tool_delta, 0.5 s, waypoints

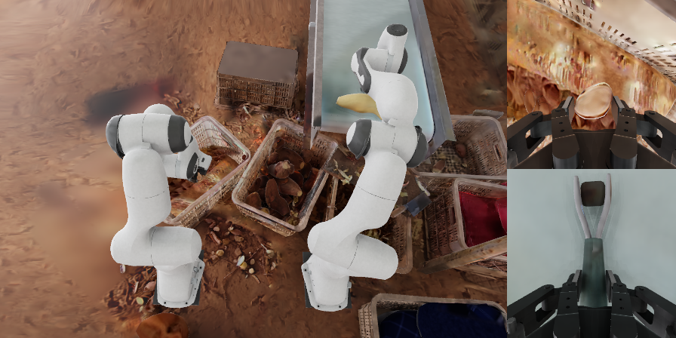R 555 993 946, 15 98 16, 40 9 -91, 28. L -264 1300 629, 0 100 -1, -28 -1 -96, 44. Camera 1537, 1 89 46, 100 -1 0

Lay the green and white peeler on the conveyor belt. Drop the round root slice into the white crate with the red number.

R499497511501501502472 L499497504501500501460
